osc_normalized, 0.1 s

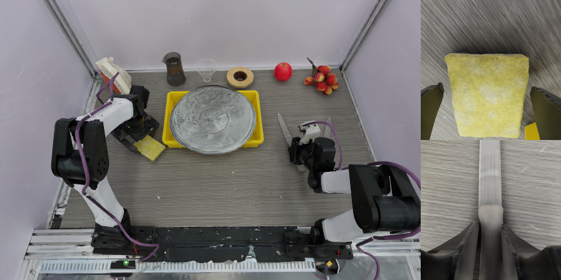R 339 -272 19, 85 18 -49, 21 -98 0, 24. L 341 303 38, 14 29 -95, 84 -54 -4, 84. Camera -115 2 853, 50 5 -87, 5 -100 -3

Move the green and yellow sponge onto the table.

[0.000, 0.000, 0.000, 0.005, 0.001, -0.002, 1.00, 0.004, 0.001, -0.049, 0.001, 0.000, 0.004, -1.00]
